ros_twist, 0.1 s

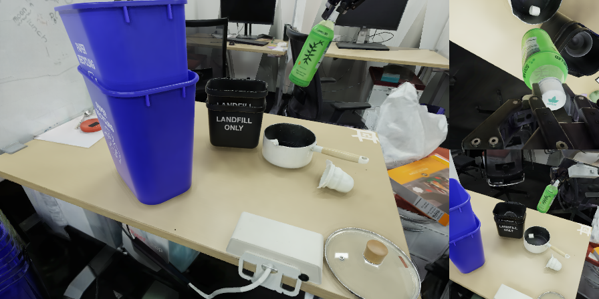R 669 -195 409, 43 9 -90, 27 94 23, 30. Camera 266 496 458, 65 -54 -54, -63 -78 2

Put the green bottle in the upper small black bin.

twist: {linear: {x: 0.064, y: 0.079, z: 0.035}, angular: {x: 0.09, y: -0.14, z: 0.01}}
gripper: {position: 0.000}
